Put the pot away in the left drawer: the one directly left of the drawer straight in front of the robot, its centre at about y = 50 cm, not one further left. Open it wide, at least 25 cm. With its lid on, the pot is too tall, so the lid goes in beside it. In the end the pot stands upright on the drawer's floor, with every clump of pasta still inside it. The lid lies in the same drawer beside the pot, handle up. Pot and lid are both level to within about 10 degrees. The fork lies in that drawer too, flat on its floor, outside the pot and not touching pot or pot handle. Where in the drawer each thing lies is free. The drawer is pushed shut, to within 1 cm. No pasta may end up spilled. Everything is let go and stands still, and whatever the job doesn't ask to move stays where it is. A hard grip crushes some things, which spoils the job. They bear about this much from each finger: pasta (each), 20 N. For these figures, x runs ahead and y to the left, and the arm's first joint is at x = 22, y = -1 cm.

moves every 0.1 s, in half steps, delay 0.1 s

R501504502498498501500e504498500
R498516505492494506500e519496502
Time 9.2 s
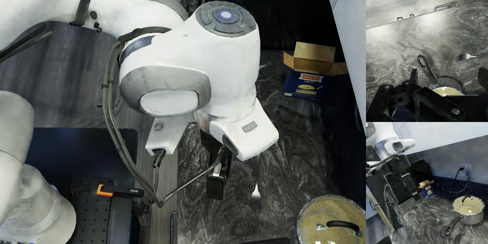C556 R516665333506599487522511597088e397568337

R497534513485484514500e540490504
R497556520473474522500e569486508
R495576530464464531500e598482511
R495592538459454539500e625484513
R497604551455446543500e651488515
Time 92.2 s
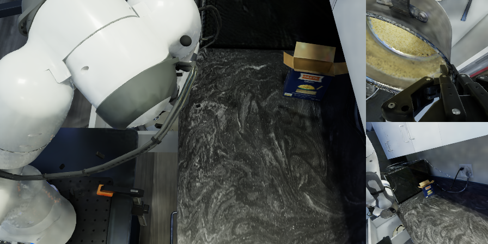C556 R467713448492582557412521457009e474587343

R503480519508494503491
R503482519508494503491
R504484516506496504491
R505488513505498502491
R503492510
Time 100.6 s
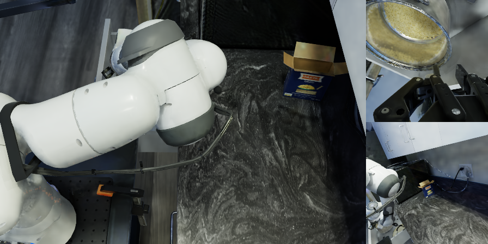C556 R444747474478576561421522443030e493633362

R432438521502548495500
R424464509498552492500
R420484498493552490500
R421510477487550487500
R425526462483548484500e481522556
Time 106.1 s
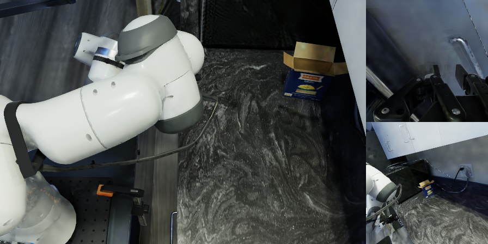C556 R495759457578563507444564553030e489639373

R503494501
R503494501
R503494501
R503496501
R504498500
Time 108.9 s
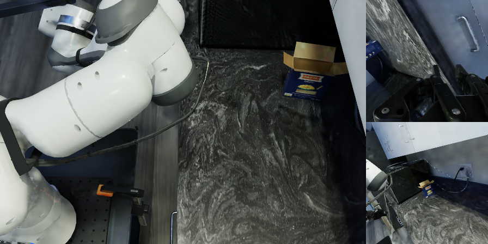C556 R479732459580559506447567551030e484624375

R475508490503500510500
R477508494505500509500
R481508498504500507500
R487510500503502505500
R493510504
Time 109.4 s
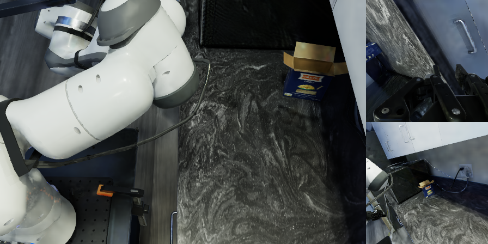C556 R477732457579561507445565552030e485624374

R497508504
R500506504
R503502505
R504500507
R504500507
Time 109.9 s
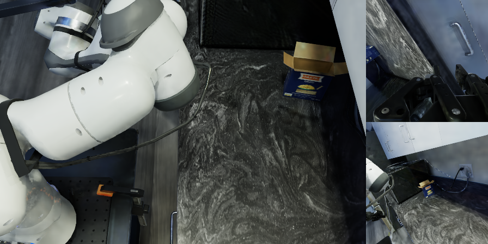C556 R476733457578562506444564553030e486625374

R503500505
hold
hold
hold
hold
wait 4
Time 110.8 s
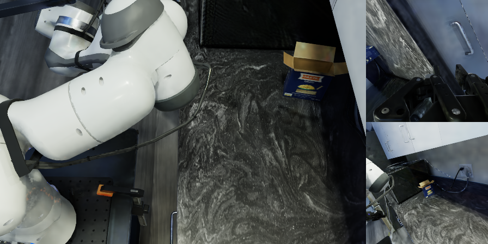C556 R476733457578562506445564553030e486626374

hold
hold
hold
hold
hold
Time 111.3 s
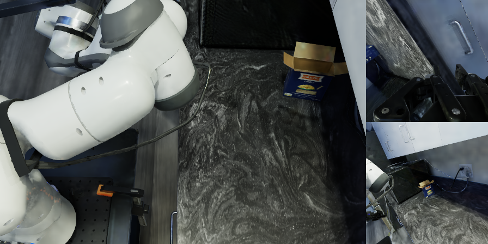C556 R476733458578562507445564553030e486626374

done
